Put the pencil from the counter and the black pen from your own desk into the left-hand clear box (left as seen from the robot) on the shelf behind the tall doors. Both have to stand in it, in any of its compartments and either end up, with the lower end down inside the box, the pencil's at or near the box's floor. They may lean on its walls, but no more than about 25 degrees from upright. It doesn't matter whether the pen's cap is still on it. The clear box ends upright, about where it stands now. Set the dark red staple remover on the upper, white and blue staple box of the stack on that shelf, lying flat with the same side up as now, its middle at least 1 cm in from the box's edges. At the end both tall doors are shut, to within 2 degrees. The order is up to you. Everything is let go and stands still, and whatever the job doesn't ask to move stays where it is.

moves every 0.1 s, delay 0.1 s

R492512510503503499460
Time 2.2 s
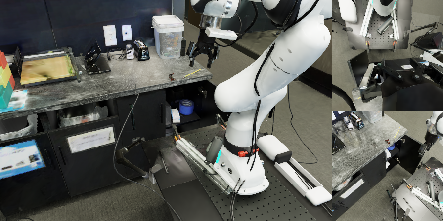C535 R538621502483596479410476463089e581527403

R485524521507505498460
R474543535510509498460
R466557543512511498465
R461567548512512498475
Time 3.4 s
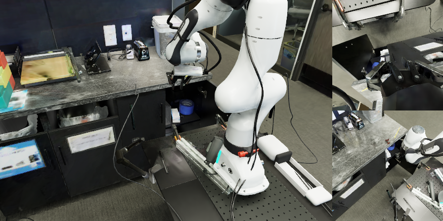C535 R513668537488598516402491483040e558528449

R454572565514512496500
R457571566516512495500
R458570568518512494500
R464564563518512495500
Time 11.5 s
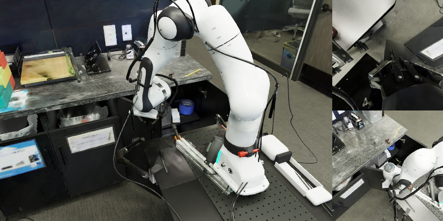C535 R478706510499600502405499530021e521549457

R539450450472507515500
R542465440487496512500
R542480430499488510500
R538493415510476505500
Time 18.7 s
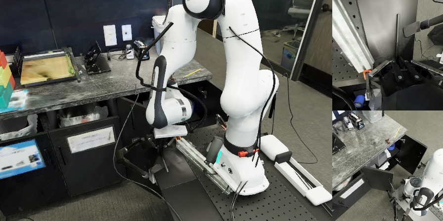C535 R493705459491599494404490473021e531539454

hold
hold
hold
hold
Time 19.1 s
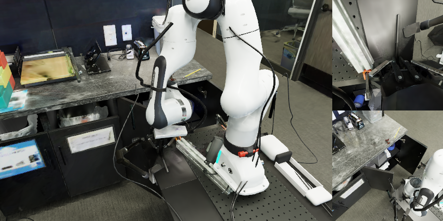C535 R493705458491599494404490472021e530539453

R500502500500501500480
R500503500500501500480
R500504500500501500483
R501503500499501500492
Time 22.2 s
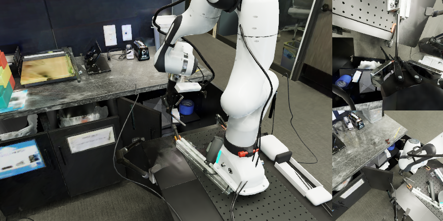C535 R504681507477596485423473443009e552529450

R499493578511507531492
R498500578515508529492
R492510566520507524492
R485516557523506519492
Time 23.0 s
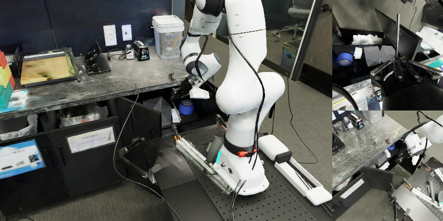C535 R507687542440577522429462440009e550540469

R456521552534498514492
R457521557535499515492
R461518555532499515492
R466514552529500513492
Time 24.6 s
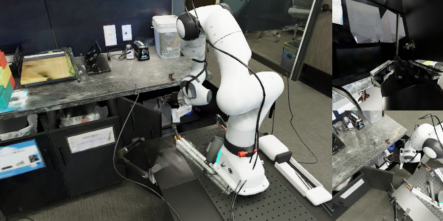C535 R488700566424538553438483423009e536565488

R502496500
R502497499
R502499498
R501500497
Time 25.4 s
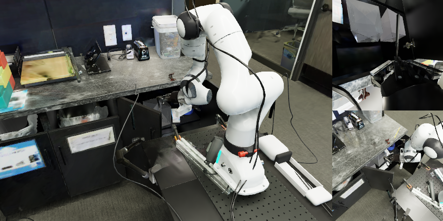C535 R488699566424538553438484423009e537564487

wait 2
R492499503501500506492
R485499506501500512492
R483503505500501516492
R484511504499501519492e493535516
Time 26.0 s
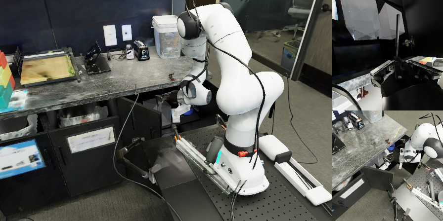C535 R485696567422532553440481423009e537565488

R478517511500499520492e490548520
R472520518502496520492
R459521532506493521492
R450522545509491522492
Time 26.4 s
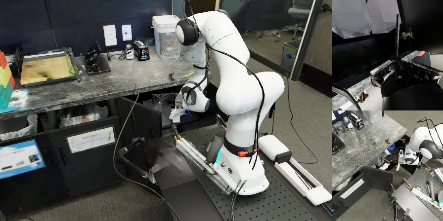C535 R479695568416514553445472421009e536574492

R447523549511490521492
R447526548511490520492
R456527538509491516492
R464527529507492512492
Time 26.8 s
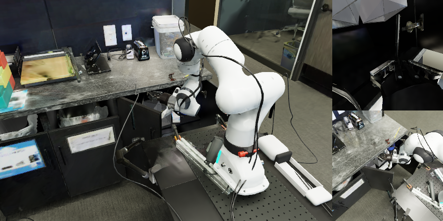C535 R466696581412492548456472415009e535593497

R475533515505495507492
R482538504504498502492
R487545496503500499492
R489549492503502497492
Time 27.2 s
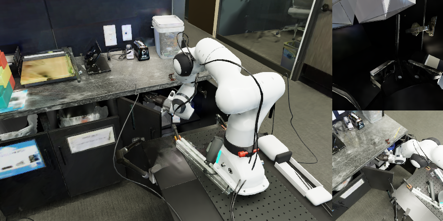C535 R460702586412484544460475412009e534609498

R490554491503504495492
R489558491503505494492
R489558492503504493492
R489556492503503493492
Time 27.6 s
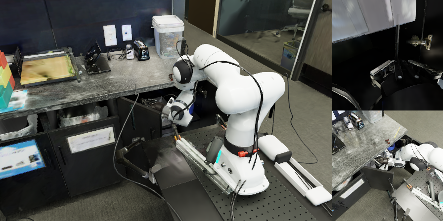C535 R459713583413487548455479413009e534617497

R490550494503502494492
R491545495503502494492
R491540496503502495492
R492538496502502495492
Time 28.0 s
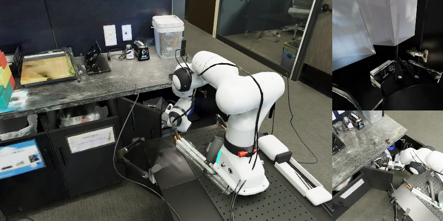C535 R458725582414490551451485414009e533626495

R492530496501501497492
R493523496e505524494
R493518497e505519495
R494515498
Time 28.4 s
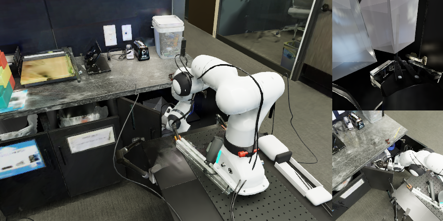C535 R457729581415491552449486415009e533630494

R496514498
R498514497
R498512496
R498508497
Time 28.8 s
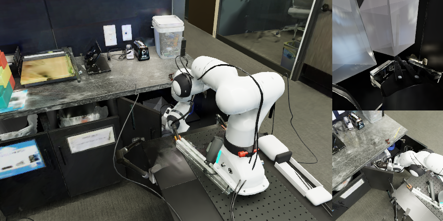C535 R456731581415492553449486415009e534631493

R498503499
R498500501
R498498501
R498498500
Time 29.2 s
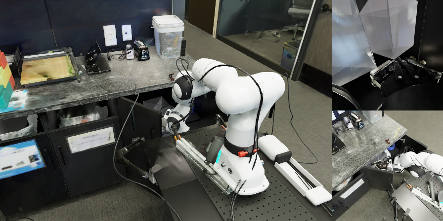C535 R456733581415492552449487415009e535634493

hold
hold
hold
hold
R501499499500500499514
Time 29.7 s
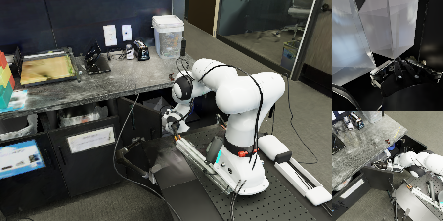C535 R456733581415492552450487415009e535634493

R501499499500500500512
R501499499500500500512
hold
hold
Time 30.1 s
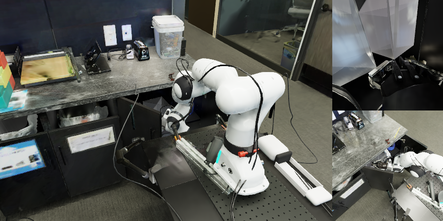C535 R456733581415492552450487415021e535634493

R500498499
R515494491
R529490483
R538484480495498499500
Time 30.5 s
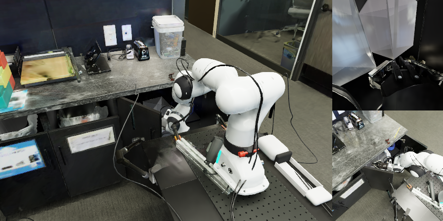C535 R457733580415492552450487415021e535632493

R543479482490497497500
R546467486479496494500
R548455488469494492500
R551443487460495490500e496378504
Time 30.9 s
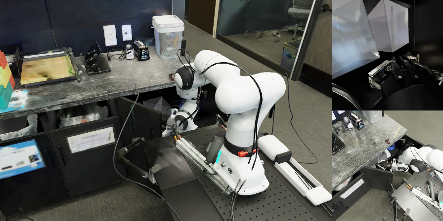C535 R468731575413499549452479415021e537620497

R555435486454496487500e498370493
R556426485451500485500
R555421482451504483500
R552417484454509482500
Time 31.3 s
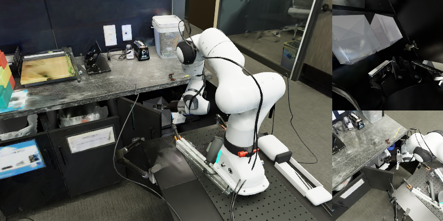C535 R484716574412529538453449428021e538590498

R548415486457513481500
R544417493462518481500
R542419500467521480500
R539425509474525480500
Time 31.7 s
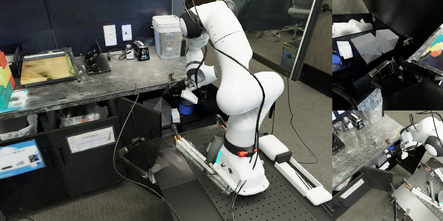C535 R499694573425560527434436459021e540560486

R538431516480527479500
R536442522486529479500
R534450527490530479500
R532461530493530479500
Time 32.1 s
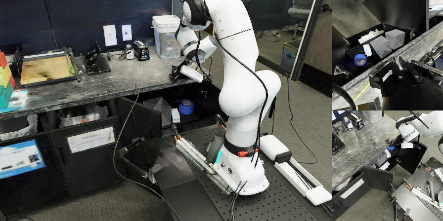C535 R513672580452583529413452494021e540545472

R530469532496530480500
R528477533498530480500
R526482536499531480500
R525490537500533478500
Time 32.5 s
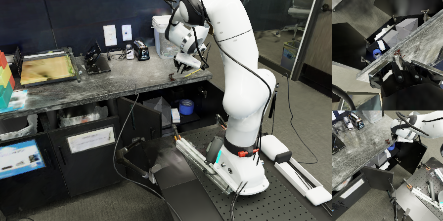C535 R522664586476591534407469518021e536544467

R523496540500535477500e435548497
R515502536499535478500e434558501
R509505533499534479500
R504506527499529483500
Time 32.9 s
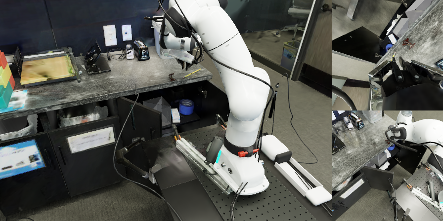C535 R530662591505594533414488549021e523551464

R500504523499523486500
R498502518500515490500
R497498515501509494500
R496495512501505496500
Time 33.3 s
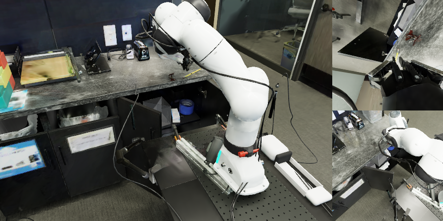C535 R532665595523593527425499566021e513563466

R494494508501503498500
R492493507
R491494506
R492495505
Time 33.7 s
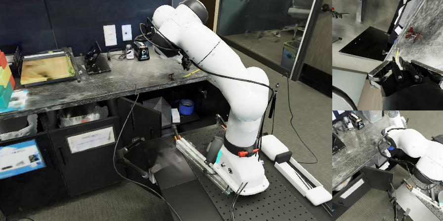C535 R532665597525593527427500568021e512565466

R495498503
R498500502
hold
hold
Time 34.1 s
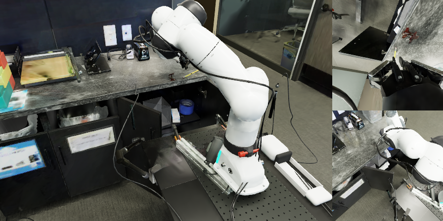C535 R530664598526593528427500568021e511566466

hold
hold
hold
hold
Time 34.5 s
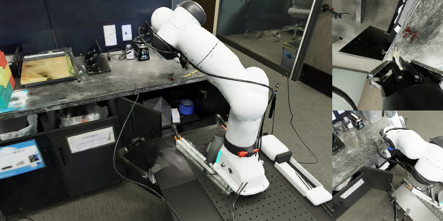C535 R531664598527592528427500569021e511567466

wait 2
R496512500499501501540
R492525501499502501540
R494537505500502501540
R497545510500502501537
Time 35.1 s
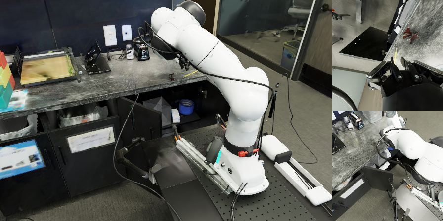C535 R530667597527593526428501569043e510569467

R502544514501502501528
R505539517502501501518
R503526516503501502508
R499516513503500502500
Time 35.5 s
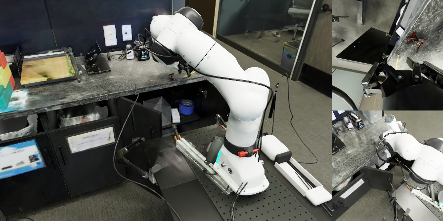C535 R531677598529593524429504570071e510573470

R496508511503500503500
R494505509503500503500
R494504508503500504500
R496505507502500503500
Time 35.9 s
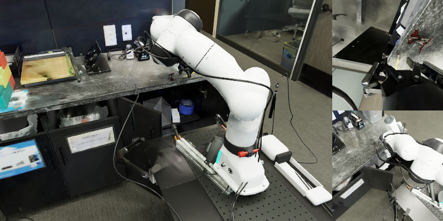C535 R531679599529592525429503570070e510576472

R498505506502500503500
R499504504
R500503503
hold
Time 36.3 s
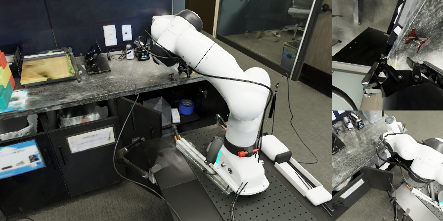C535 R531680601527593527430500571070e510576472

hold
hold
hold
hold
